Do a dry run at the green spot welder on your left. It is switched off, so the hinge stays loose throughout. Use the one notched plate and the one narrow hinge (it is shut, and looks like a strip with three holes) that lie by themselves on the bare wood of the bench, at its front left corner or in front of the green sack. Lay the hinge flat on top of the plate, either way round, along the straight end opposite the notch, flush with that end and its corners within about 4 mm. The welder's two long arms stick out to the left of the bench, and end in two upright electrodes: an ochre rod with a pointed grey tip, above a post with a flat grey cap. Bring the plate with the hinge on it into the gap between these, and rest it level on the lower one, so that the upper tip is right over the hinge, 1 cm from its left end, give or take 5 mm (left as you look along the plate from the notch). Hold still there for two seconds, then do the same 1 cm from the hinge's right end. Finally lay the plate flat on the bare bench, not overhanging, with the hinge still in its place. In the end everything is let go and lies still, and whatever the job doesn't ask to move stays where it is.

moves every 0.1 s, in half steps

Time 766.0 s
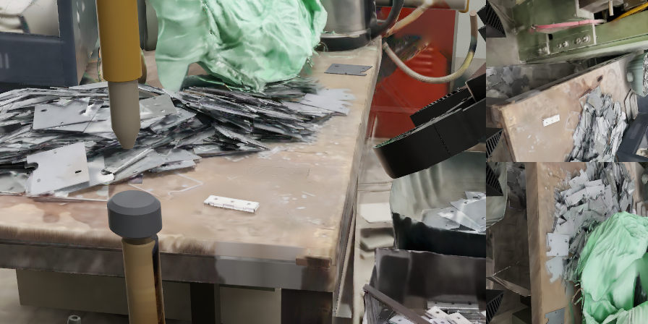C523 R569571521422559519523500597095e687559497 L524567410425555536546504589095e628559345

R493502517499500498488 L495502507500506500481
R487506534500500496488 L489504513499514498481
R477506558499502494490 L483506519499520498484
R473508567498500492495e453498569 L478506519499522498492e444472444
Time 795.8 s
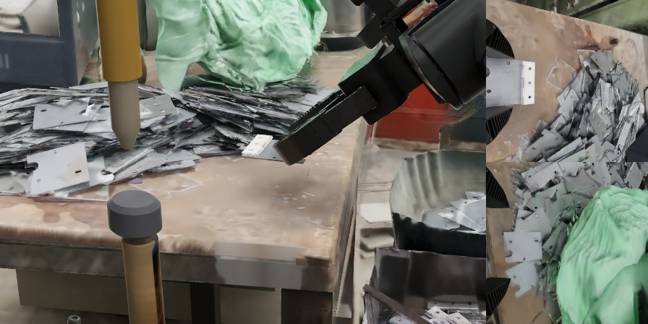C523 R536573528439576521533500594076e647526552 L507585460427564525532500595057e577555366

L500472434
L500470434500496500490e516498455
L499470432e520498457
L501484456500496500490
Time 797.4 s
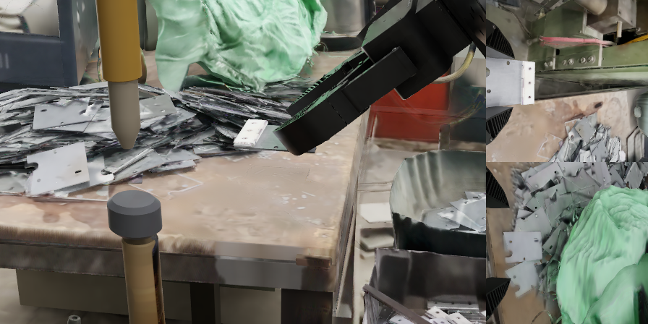C523 R536573528439576521533500594076e647526552 L505565417425564518523500597057e584542332

L500484454
L502484442500498500490
L496476427500494500490
L500488454
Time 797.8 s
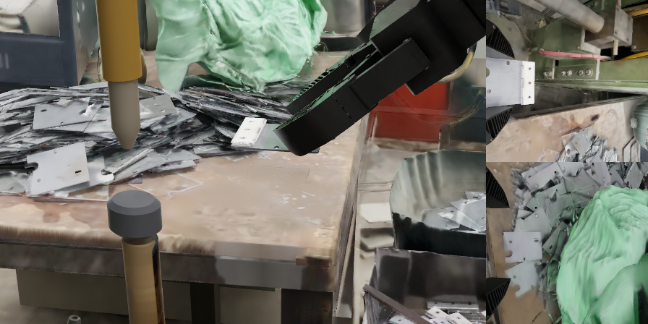C523 R536573528439576521533500594076e647526552 L504560405425564516521500598057e589534322

L499488453
L502486442500498500490
L497480424498494501490
L501490452
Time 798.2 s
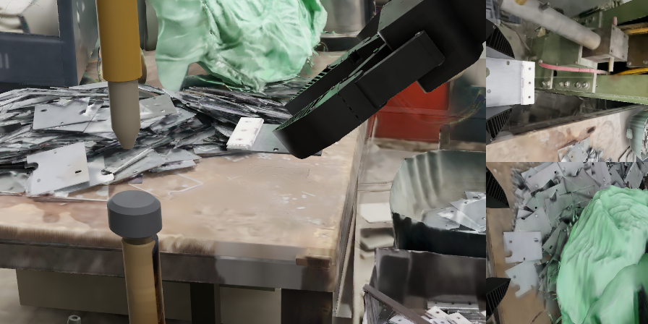C523 R536573528439576521533500594076e647526552 L504556393424564514519500598057e595529316

L499490453499496498490
L501488443
L496482427500494500490
L498492446500494500490
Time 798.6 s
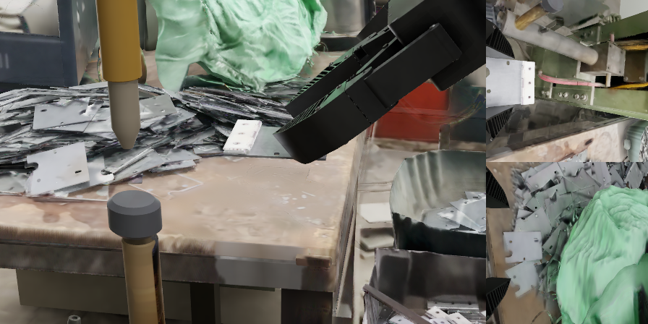C523 R536573528439576521533500594076e647526552 L504553383424564513517500599057e602528314

L499492448500494500490
L500490438
L496484425501494497490
L496490447
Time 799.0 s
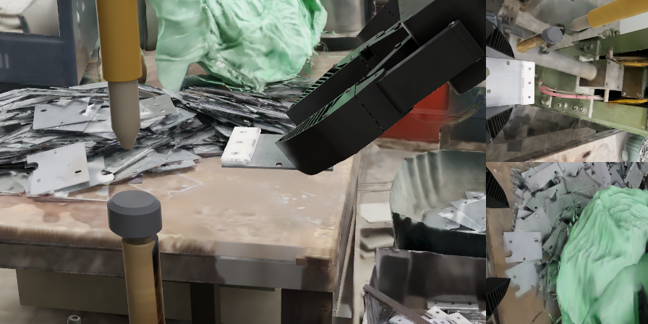C523 R536573528439576521533500594076e647526552 L503550371424564511514500599057e608529313

L496490452
L502494453500496500490
L496492447500494500490
L499494460
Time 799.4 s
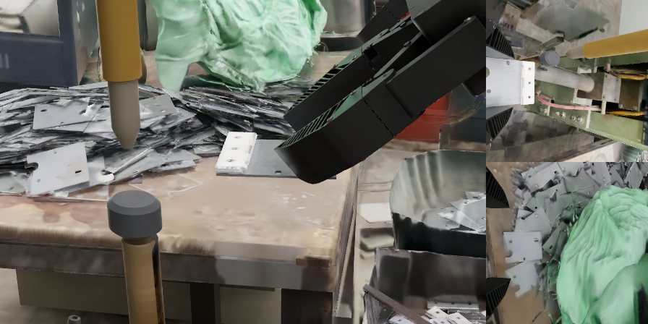C523 R536573528439576521533500594076e647526552 L503547363424564509513500599057e611530313

L499494464
L501500477
L501502481502496499490
L502500483
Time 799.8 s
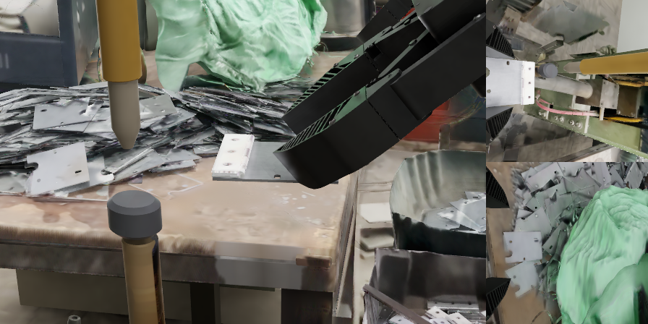C523 R536573528439576521533500594076e647526552 L503546359423564509512500599057e612530313

L502500483
L500502484
L500502484
L500502484
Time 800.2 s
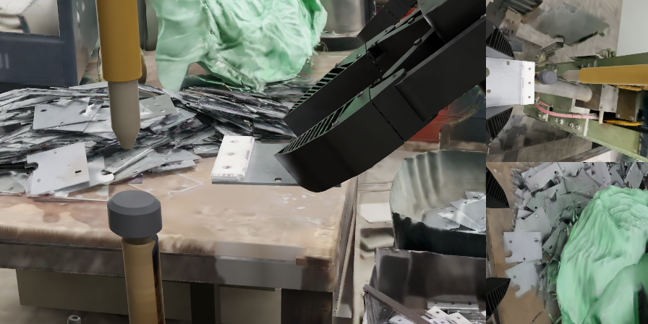C523 R536573528439576521533500594076e647526552 L503545355423564509511500599057e613530313

L500502487
L501504493
L503504496
L501504497
L502504499
L502506499
L502504499
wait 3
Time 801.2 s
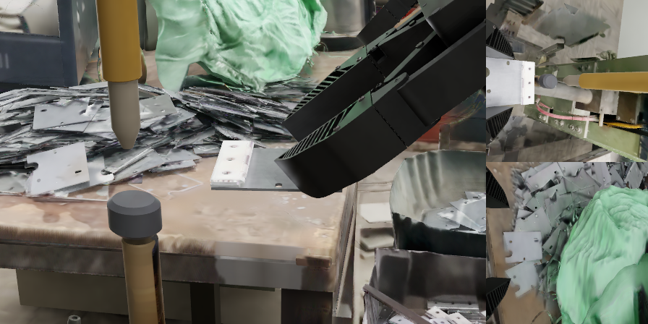C523 R536573528439576521533500594076e647526552 L503546354424564508511500599057e613530313

hold
L490504503
L480506509
L465506515499500498490
L458506516
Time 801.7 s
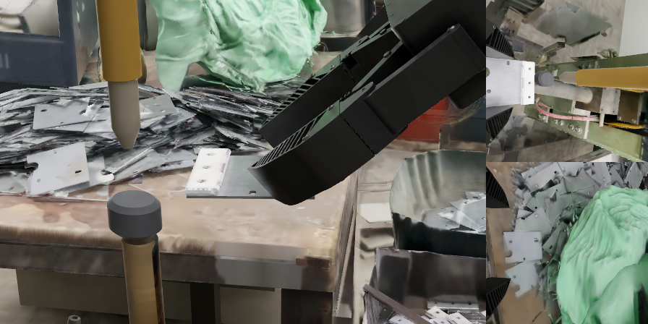C523 R536573528439576521533500594076e647526552 L498547356424565508511500599057e609528313

L462506514
L480504509
L483502507
L479500507
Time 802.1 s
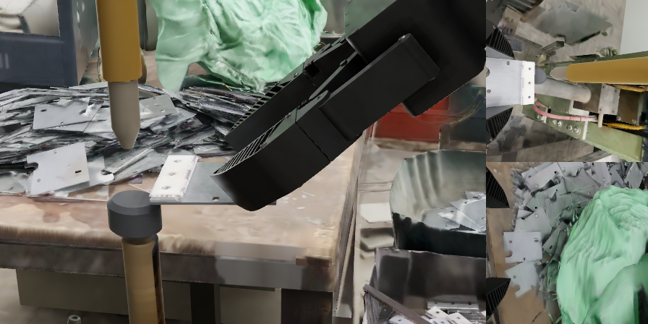C523 R536573528439576521533500594076e647526552 L494549357425565508510500599056e605526312

L479500507
L481500508
L483500507
L487498505
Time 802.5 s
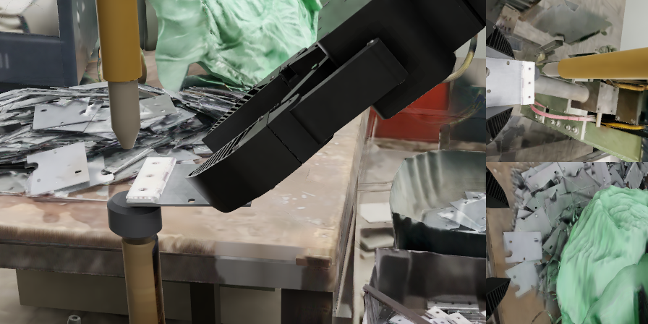C523 R536573528439576521533500594076e647526552 L490550358425565508511500599056e602525312

L489502504
L489506504500500500490
L493504504
L496498500
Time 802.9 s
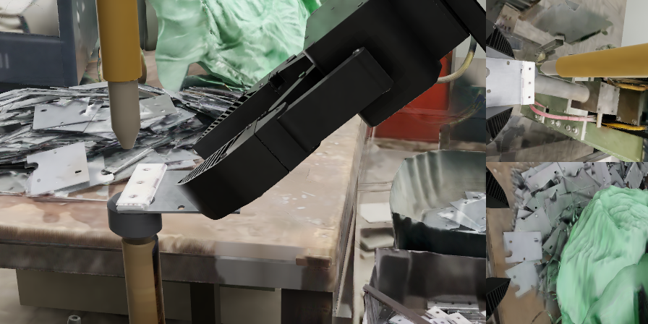C523 R536573528439576521533500594076e647526552 L489551359425566508510500599056e601524312

L498496501
L498496501
L498496501
L498496501
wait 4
L500502500
hold
hold
L500502500
L500504500
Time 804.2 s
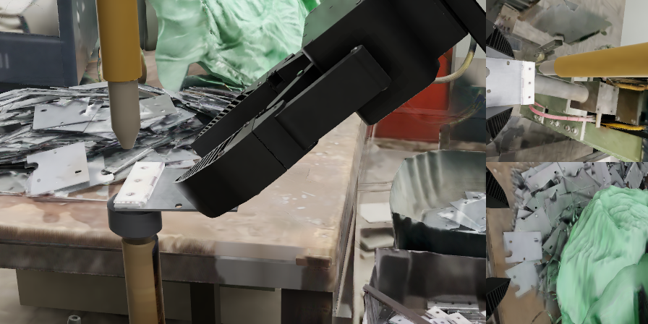C523 R536573528439576521533500594076e647526552 L489551359425565508511500599056e601524312

L500504500
L501504502
hold
hold
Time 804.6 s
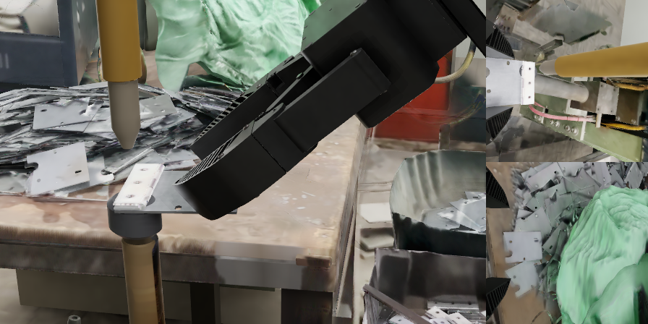C523 R536573528439576521533500594076e647526552 L489551359425565508510500599056e601524312

hold
hold
hold
hold
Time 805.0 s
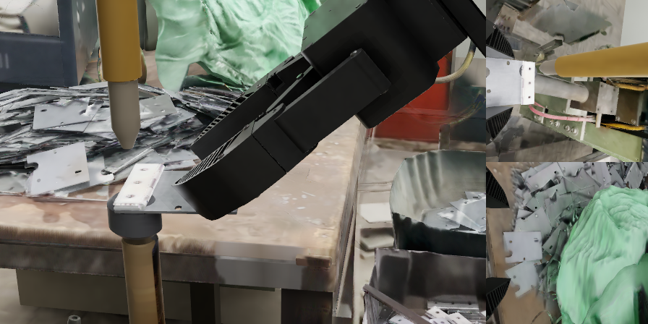C523 R536573528439576521533500594076e647526552 L489551359425565508510500599056e601524312

hold
hold
hold
hold
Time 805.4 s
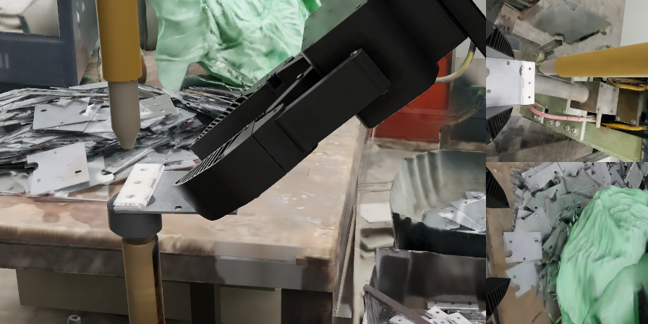C523 R536573528439576521533500594076e647526552 L489551359425565508510500599056e601524312

hold
hold
hold
hold
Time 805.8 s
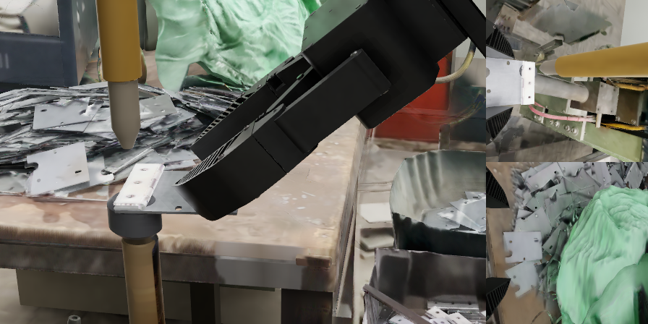C523 R536573528439576521533500594076e647526552 L489551359425565508510500599056e601524312

hold
hold
hold
hold
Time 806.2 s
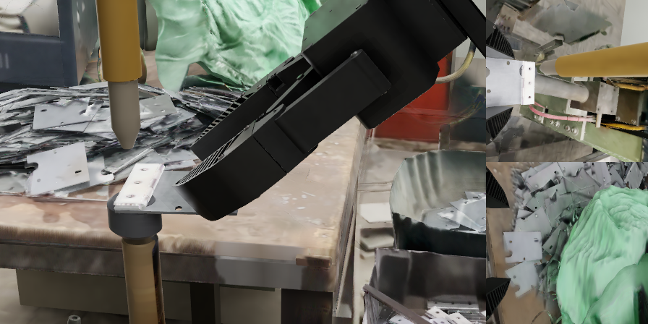C523 R536573528439576521533500594076e647526552 L489551359425565508510500599056e601524312

hold
hold
hold
hold
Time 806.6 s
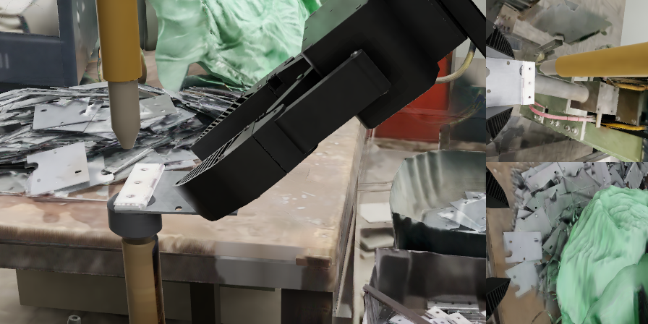C523 R536573528439576521533500594076e647526552 L489551359425565508510500599056e601524312

hold
hold
hold
hold
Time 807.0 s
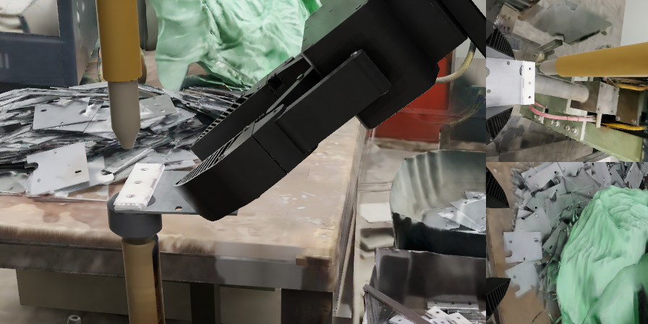C523 R536573528439576521533500594076e647526552 L489551359425565508510500599056e601524312

L497498499
L497496499
L496492500499500503490
L495490498
L494484497
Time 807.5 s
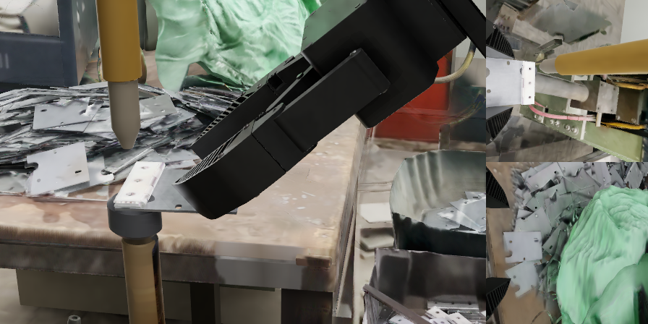C523 R536573528439576521533500594076e647526552 L489551360425565509511500599056e601524312

L493478495
L491480475
L491486462500496500490
L493490467
